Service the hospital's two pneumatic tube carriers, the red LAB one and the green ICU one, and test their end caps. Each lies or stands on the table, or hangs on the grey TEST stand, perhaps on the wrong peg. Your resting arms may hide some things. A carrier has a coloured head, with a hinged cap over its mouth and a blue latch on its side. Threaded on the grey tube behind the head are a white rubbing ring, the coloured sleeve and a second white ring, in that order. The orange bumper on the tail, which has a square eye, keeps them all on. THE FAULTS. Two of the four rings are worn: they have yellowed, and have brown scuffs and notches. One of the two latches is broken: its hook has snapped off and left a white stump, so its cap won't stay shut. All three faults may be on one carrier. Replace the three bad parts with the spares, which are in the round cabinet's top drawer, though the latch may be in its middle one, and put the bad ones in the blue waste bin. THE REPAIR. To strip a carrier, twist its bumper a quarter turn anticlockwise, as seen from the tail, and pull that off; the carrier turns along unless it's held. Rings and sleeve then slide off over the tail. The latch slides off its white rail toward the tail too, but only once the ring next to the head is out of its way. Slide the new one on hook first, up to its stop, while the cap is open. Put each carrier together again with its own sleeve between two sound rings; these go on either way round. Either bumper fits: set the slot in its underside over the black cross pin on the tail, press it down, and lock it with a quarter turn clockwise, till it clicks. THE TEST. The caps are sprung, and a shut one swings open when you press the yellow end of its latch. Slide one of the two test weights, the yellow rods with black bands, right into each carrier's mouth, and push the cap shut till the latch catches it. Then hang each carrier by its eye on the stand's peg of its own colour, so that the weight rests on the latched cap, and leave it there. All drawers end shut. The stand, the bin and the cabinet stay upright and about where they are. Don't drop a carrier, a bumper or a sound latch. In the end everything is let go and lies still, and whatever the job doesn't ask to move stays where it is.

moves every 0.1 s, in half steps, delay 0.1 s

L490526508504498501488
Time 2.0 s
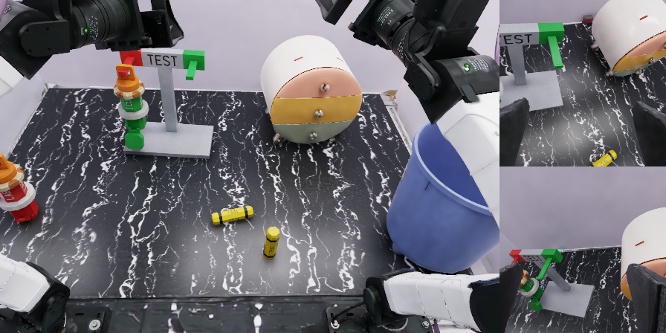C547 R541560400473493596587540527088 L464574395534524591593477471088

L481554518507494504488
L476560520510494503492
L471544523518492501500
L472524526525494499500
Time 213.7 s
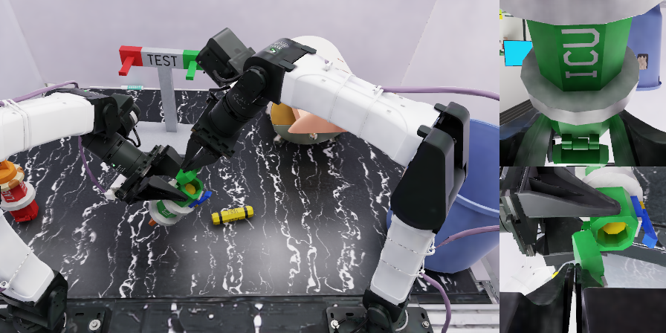C547 R480621362448584512580553474000 L477636360576560477528501596046

R528528497507496504500
R517532498507494504500
R510528501509496505500
R508524500509496505500
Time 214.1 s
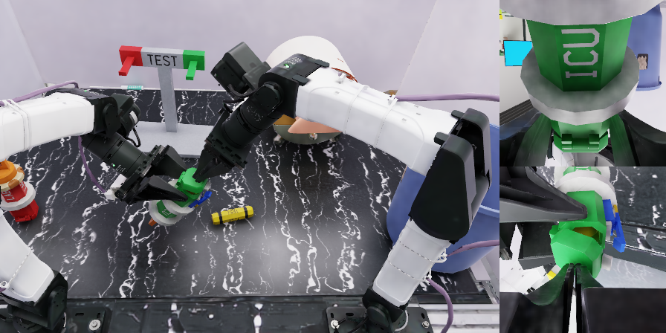C547 R483627361448585511580553473000 L477636360576560477528501596046

R503518503509496505500
R501514504509496505500
R499514504509496505500
R497518503510496503500
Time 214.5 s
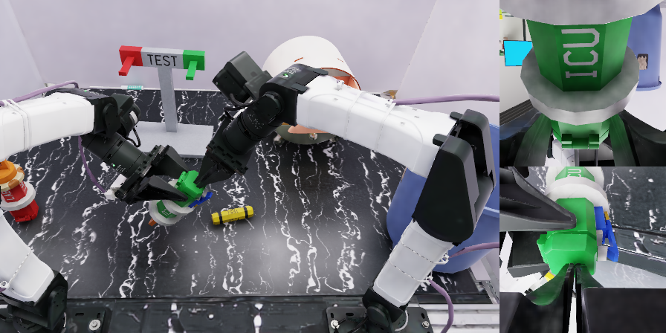C547 R483629361447584511580554474000 L477636360576560477528501596046

R496520505510496503500
R496518505510496503500
R496516505508496502500
R497516503508496502500 L502496499
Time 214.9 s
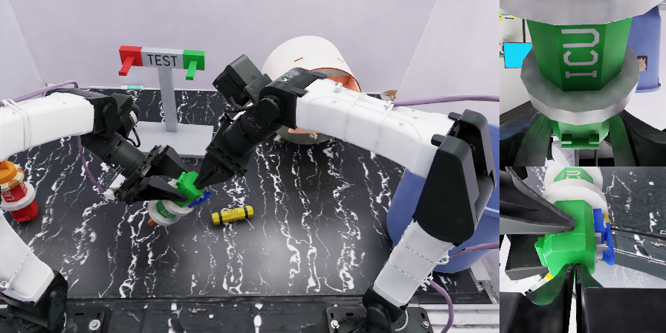C547 R482630361447584512580554474000 L477637360575561477528501596046

R497514503508496500500 L502496499
R497514503508496500500 L502496499
R499514504508496500500 L502496499
R499514504508496502500 L502496499
R499514504506498502500 L502496499
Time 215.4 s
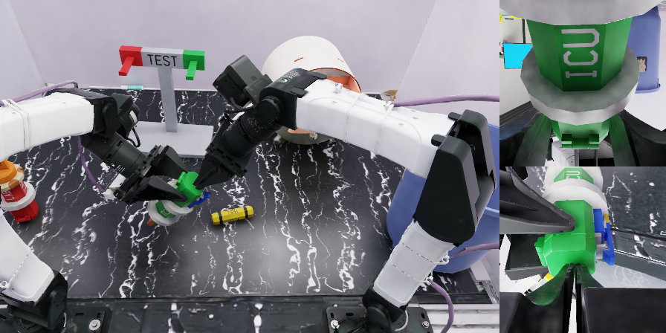C547 R482630361446583512580555475000 L477637360575562477528501596046

R499512502 L502494499
R499512502 L504494499
R499510504 L504494499
R501510504 L504492499
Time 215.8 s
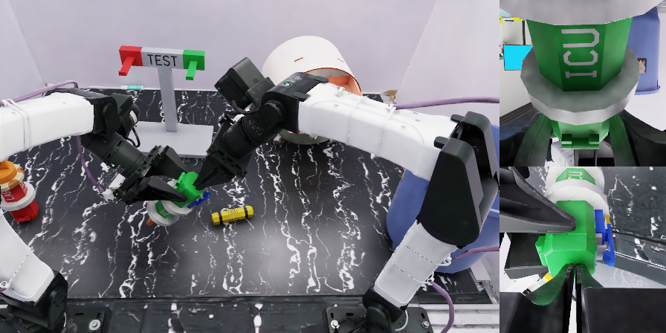C547 R482631361445582513579557477000 L477637360575562477528501596046

R501510502 L504492499
R501510502 L504494499
R499510502 L504494499
R501510504 L504494499
R501510504 L502494499
R501510502 L502494499
R499510502 L502494499
R515488498 L502494499
R533466494 L502494499
R539454492 L502494499
R543446487 L502496499
R538456490 L498504501
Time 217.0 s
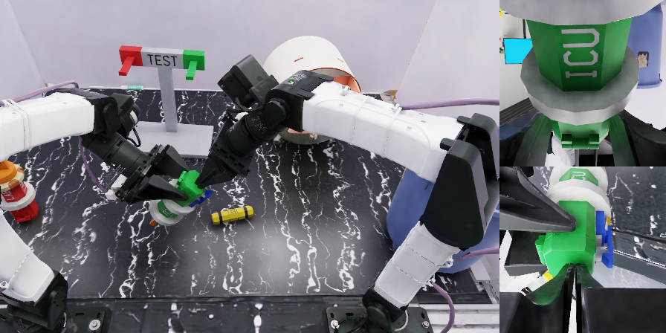C547 R484628361444582513579557478000 L478634360578557476529501596046

R528464489 L493512504504498509490
R522468489 L490518506503498513490
R517468490 L490520506503498513490
R517466492 L490520506503498513490
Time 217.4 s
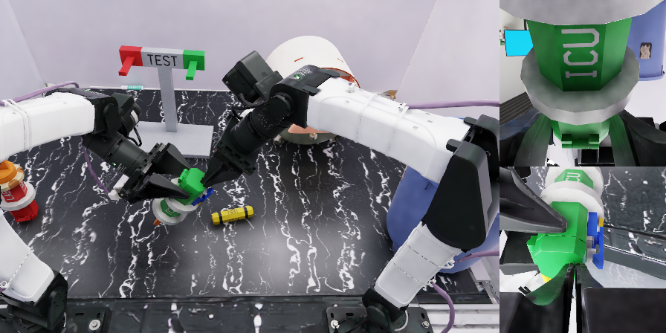C547 R486628360446583513580555477000 L479633360579556475529501596046

R514466494 L491520504503498513490
R514468495 L491518504503498511490
R511476497 L493514502502498509490
R507492496 L496510501
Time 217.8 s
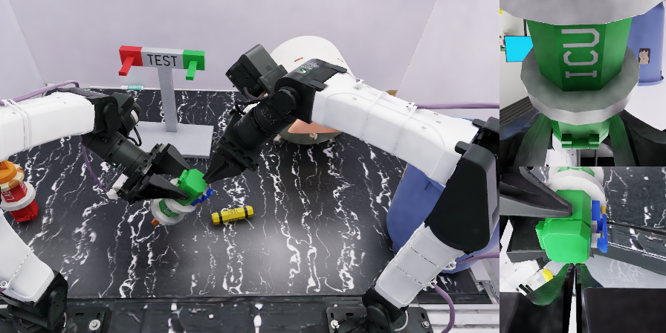C547 R488623360445582514579557477000 L478635360577559476529500596046

R503502497 L498506499
R500506500
R498504501
R498504501
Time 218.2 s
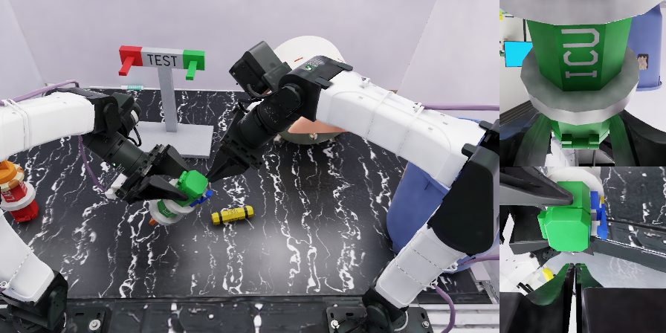C547 R488623359446583513580556477000 L478636360576561477529501596046

R498504501
R498504501
R498504501
R498504501
R498504501
R498504501
R498504501
R498504501500500500540 L499500512520508503490
R498504501500500500540 L499500527540516507490
R498504501500500500540 L499502543563524513490
R498504501500500500532 L499500558583530516490
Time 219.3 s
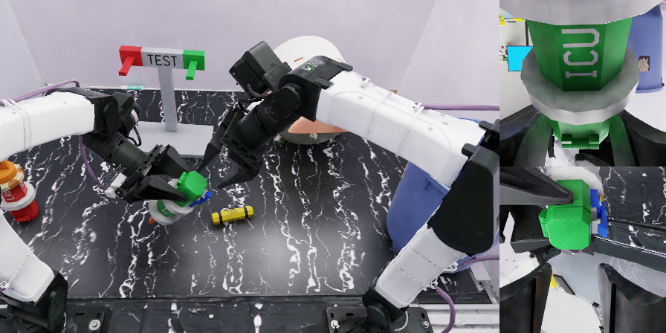C547 R488623359446583514580556477041 L477636361574564480532493595046

R498504501500500500528 L498504562592536519490
R498504499499500498516 L496512559596538522490
R498504499 L494516559598538527490
R500504500 L491514564602538528490
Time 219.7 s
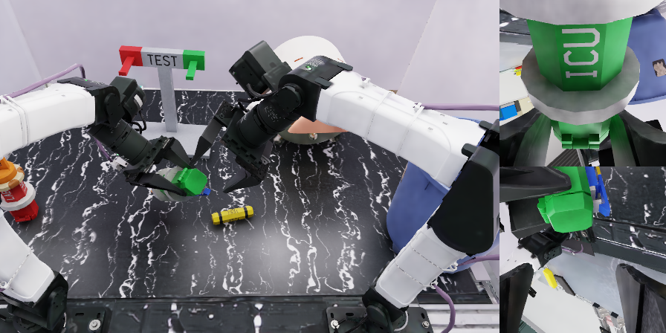C547 R488623360446583514580556477070 L476639367566575494548465581046

L492510568606536531490
L490510574607534532490
R500484521515490514500 L489516578606532535490
R502470544532482527500 L487522579606528537490
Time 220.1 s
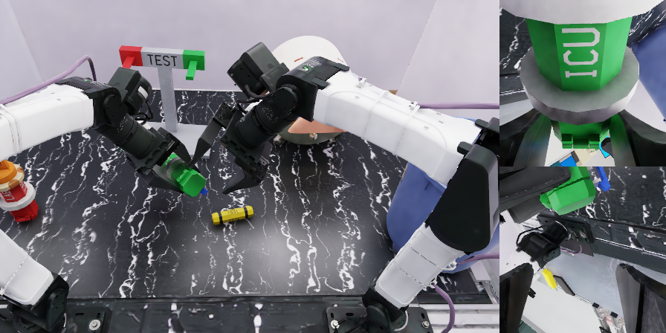C547 R488624360446583513580556477070 L476641371557580516565444551046

R503460573552474537500 L486520588607524540490
R503450586567466543500 L488512596611522541490
R497440593580460543500 L491498609616516540490
R492436595588456541500 L494486619618512539490
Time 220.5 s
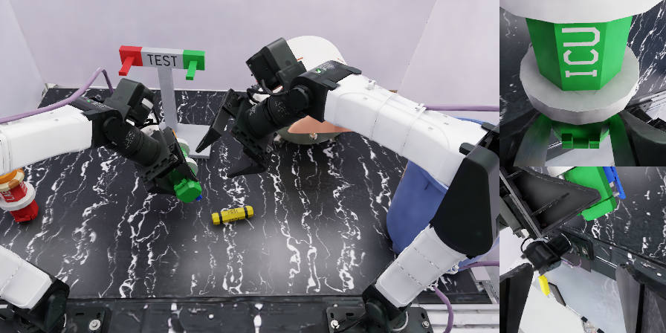C547 R490622373433570525572569498070 L473648375548579538580443518046

R494440598594456534500 L496472628620506537490
R494442598597456531500 L497460632622500538490
R496446598601458524500 L496444636625492536490
R495454600602460520500 L495430638627486535490
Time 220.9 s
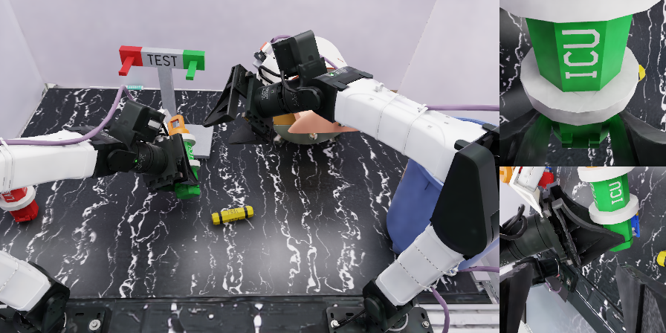C547 R491615388420547537559571539070 L473655383540567562590458488046

R496466598602464513500 L492416641628476533490
R496472596603466510500 L490412642626466532490
R498470589604470506500 L485418637618456530490
R500468583607472504500 L479420629614448529490
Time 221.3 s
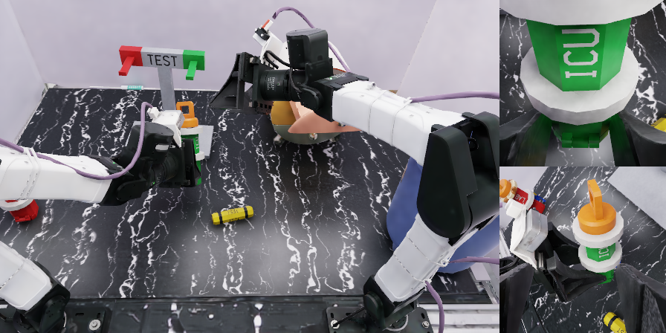C547 R491613404413527541549548572070 L474657395530543585595483475046

R502470569598476504500 L476426616604444522490
R503472557588478503500 L471430604595444516490
R502476538572484503500 L471426592579450507490
R501478525560486502500 L471420583563456499490
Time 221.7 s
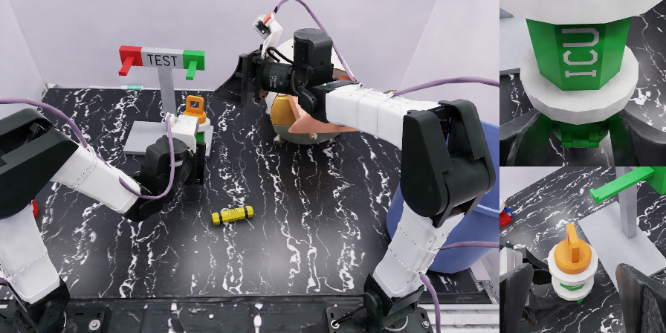C547 R491611415409510541542517589070 L474661406517522596598505481046

R501484511541490503500 L474408565553464490490
R503490505527492501500 L482390551547472480490
R504498501514496502500 L487390540542476476490
R506502500508498500500 L483410533534478480490
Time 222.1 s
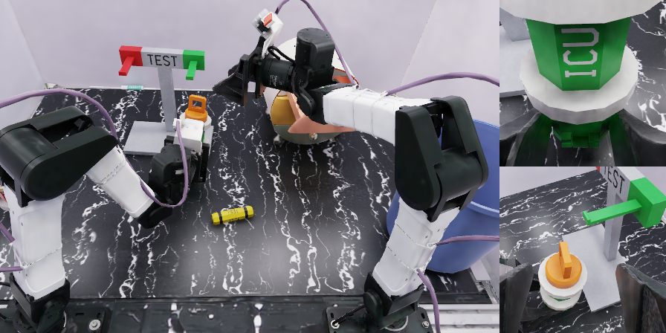C547 R490609417408503538538503592070 L473659410512512598599509486046

R506506500 L482422528529478483490
R506508500 L482426528528478483490
R504508499 L485430525528480483490
R504504499 L487444517523484484490
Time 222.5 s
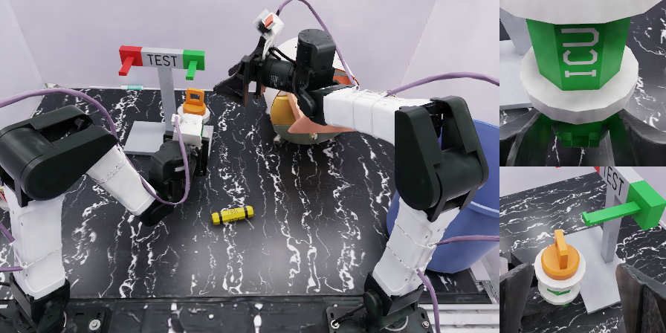C547 R491609417408503538538501592070 L473654413508506599599508492046

L489462509516490488490
L493478504511494491490
L498484501506498493490
L502490501504500495490
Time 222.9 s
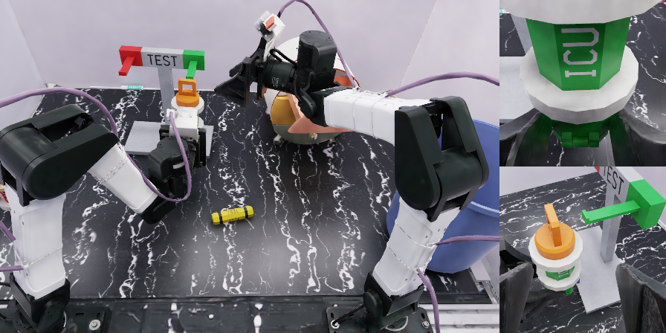C547 R491609417407502538538501593070 L471650414502500600600504498046

L504496499
L506500500
L506502500
L504502499
L504500499
L504502499
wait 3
L504504509
L505506518499504502490
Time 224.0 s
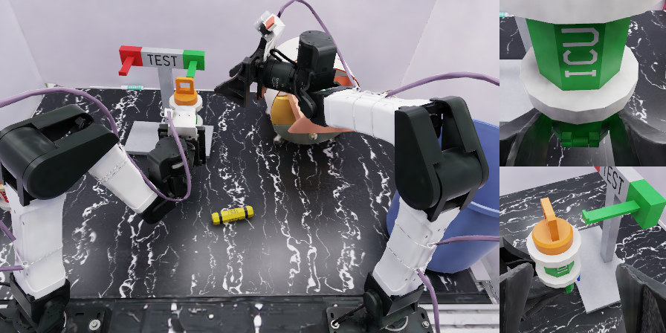C547 R491609417407502538538501593070 L471649414502499600600502498046

L506508516
L503516518
L500520516
L501516519
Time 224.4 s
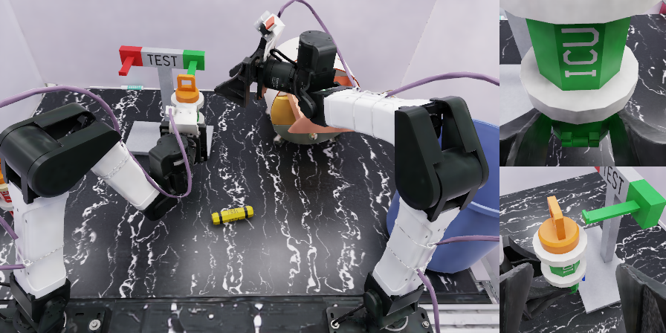C547 R491609417407502538538501593070 L472649417503498600600502497046

L500512515
L500510515
L502512515
L502514517497502503490
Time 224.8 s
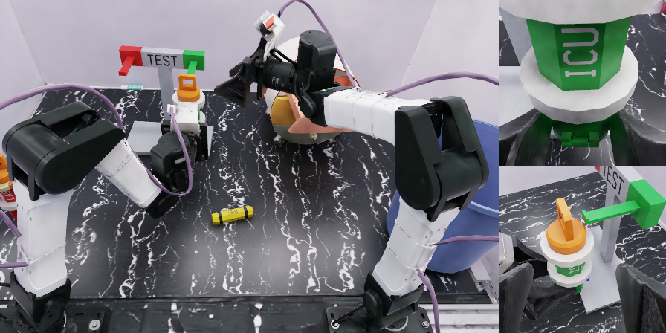C547 R491609417407502538538501593070 L472650419503498600600502497046

L499514512
L498512506
L497510503
L499510502
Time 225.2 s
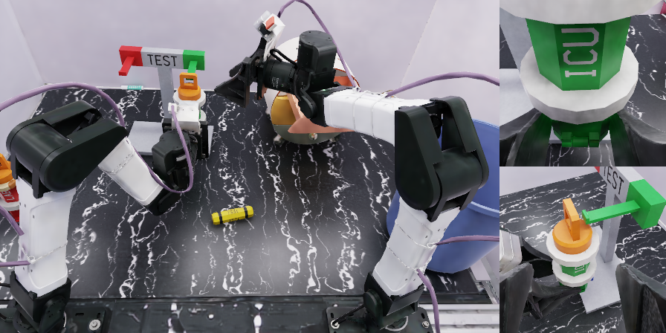C547 R491609417407502538538501593070 L472650420504498600600502496046

L499510502
L498510501
L498510501
L498508501
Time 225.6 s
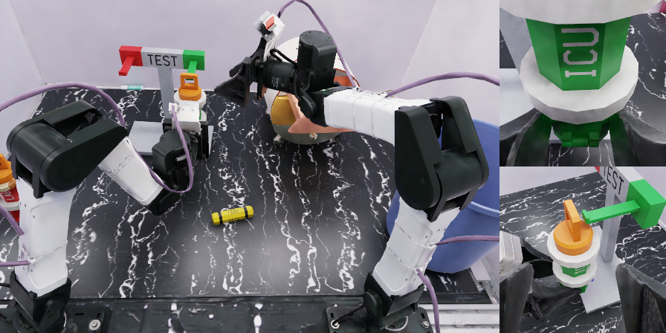C547 R491609416407502538538501593070 L472651421504499600600503496046

L498504501
L500502500
hold
hold
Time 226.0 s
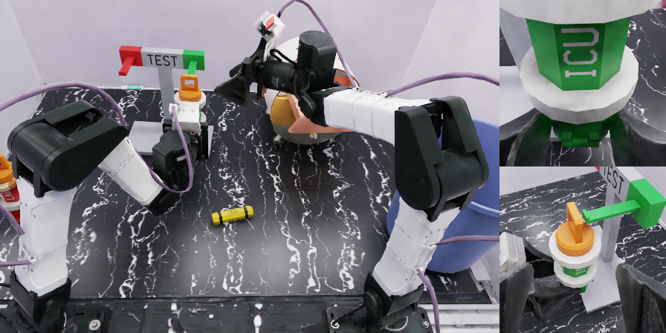C547 R491610416407503538538501593070 L472652421504500600600503496046

hold
L501498502
L500498506
L500496508
L499498510
L497498510
L499500510
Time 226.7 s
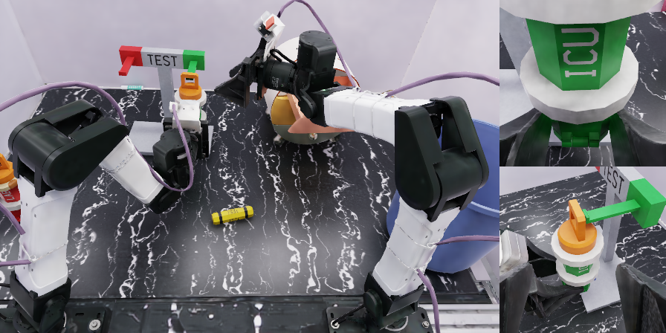C547 R491610416407503538538501593070 L472651422504499600600503496046

L499502510
L499502510
L499504510
L499502510
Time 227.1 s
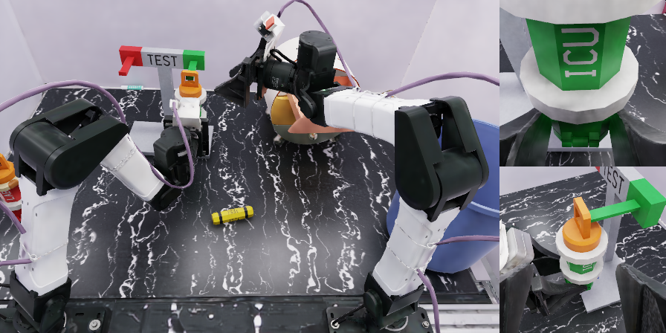C547 R491610416407503538538501593070 L472651424504499600600503496046

L500502508
L501502504
hold
hold
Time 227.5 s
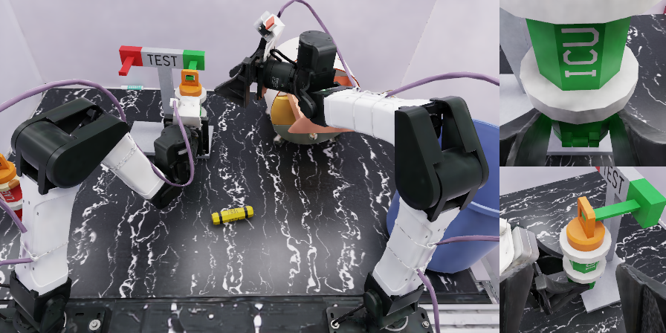C547 R491610416407503538538501593070 L472651425504500600600503496046

hold
L500500506
L501500513
L499500518
L499502520
L500504521
L500504521
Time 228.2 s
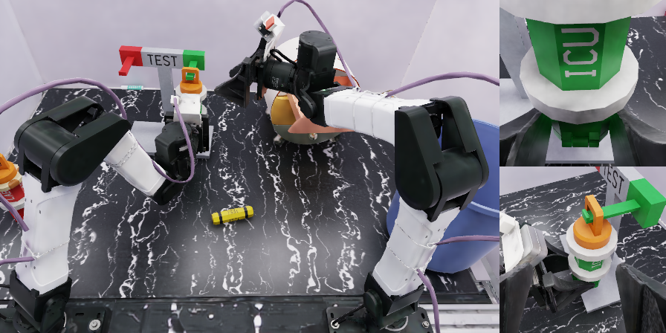C547 R491610416407503538538501593070 L472651428504499600600503496046

L502504515
L503506513
L501506513
L501504511
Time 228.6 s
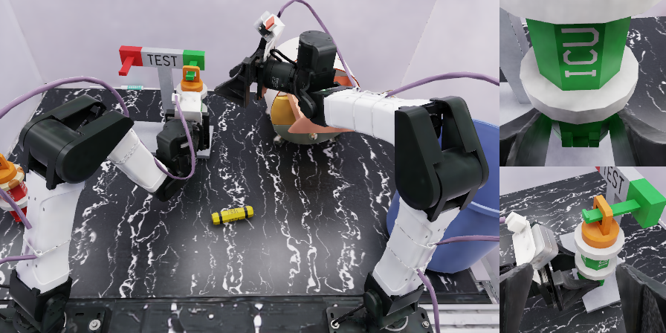C547 R491610416407503538538501593070 L472653430504500600600503496046

L500506508
L500508506
L501506504
L499504502
